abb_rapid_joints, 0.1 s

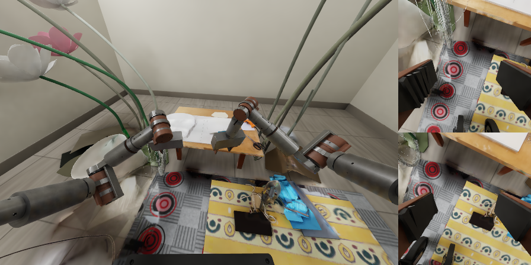R joints -27 77 50 -79 40 104 36, 675 -126 176, 29 10 -95, 25 -97 -3, 72. L joints -138 -93 141 -97 -18 119 -75, 652 151 200, 38 4 -93, 13 -99 1, 72. Torso joints 0. Base. Camera 152 2 699, 79 0 -61, 0 -100 0
T_ROB_R: MoveAbsJ [-27.3,77.4,49.8,-78.6,39.6,104.2,36.4], vmax, fine, tool0;
T_ROB_R: g_MoveTo 72.0;
T_ROB_L: MoveAbsJ [-138.2,-92.7,141.1,-96.6,-17.6,118.8,-75.1], vmax, fine, tool0;
T_ROB_L: g_MoveTo 71.8;
Set_torso [0.0];
Set_base [0.0,0.0,0.0];

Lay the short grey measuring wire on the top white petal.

T_ROB_R: MoveAbsJ [-24.0,78.9,46.7,-76.1,39.6,103.7,39.6], vmax, fine, tool0;
